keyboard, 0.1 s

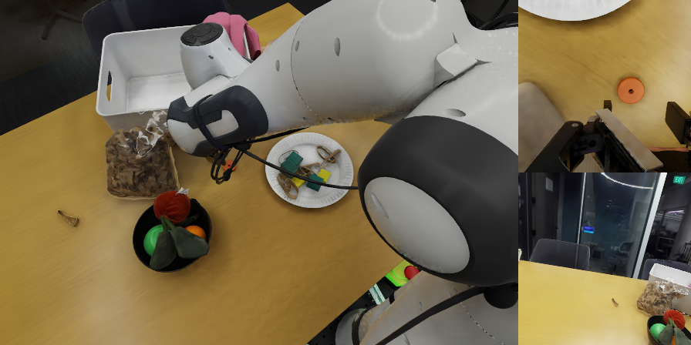R -81 690 447, 2 100 1, -40 1 -92, 52. Camera 763, 0 87 49, 100 0 0

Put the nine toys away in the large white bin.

> f3 x1
